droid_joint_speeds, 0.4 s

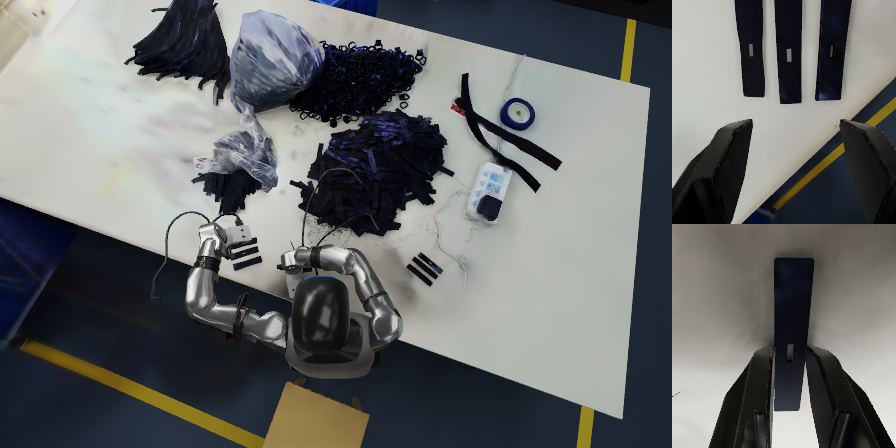R joints -104 7 103 35 4 -18 60, 199 111 12, -2 0 -100, -17 99 0, 16. L joints -92 91 -91 11 -17 22 -73, 263 313 96, 0 -1 -100, -96 -28 1, 50. Camera -14 -26 1133, 32 0 -95, -2 -100 -1

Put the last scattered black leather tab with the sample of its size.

[-0.10, -0.09, -0.08, -0.16, 0.08, 0.06, 0.08, 0.93, 0.00, 0.00, 0.00, 0.00, 0.00, 0.00, 0.00, 0.39]
